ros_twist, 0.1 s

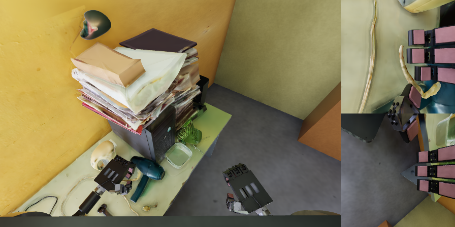R 364 -289 147, 30 78 -55, 89 -44 -14, 48, tips -26 91 161, -30 138 166, -36 162 144, -32 181 117. L 453 231 48, 4 -93 -35, -94 -15 29, 9, tips -19 -100 154, -20 -115 134, -34 -123 102, -35 -144 79. Base. Camera 110 -1 982, 67 0 -75, 0 -100 0

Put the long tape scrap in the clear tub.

right_twist: {linear: {x: 0.000, y: 0.000, z: 0.000}, angular: {x: 0.00, y: 0.00, z: 0.00}}
right_gripper: {position: 0.047}
right_thumb: {thumb_x: 0.000, thumb_y: 0.000, thumb_z: 0.000}
right_index: {index_x: 0.000, index_y: 0.000, index_z: 0.000}
right_middle: {middle_x: 0.000, middle_y: 0.000, middle_z: 0.000}
right_ring: {ring_x: 0.000, ring_y: 0.000, ring_z: 0.000}
left_twist: {linear: {x: -0.004, y: -0.003, z: 0.006}, angular: {x: -0.02, y: 0.01, z: -0.03}}
left_gripper: {position: 0.009}
left_thumb: {thumb_x: 0.000, thumb_y: 0.000, thumb_z: 0.000}
left_index: {index_x: 0.000, index_y: 0.000, index_z: 0.000}
left_middle: {middle_x: 0.000, middle_y: 0.000, middle_z: 0.000}
left_ring: {ring_x: 0.000, ring_y: 0.000, ring_z: 0.000}
cmd_vel: {linear: {x: 0.000, y: 0.000}, angular: {z: 0.00}}
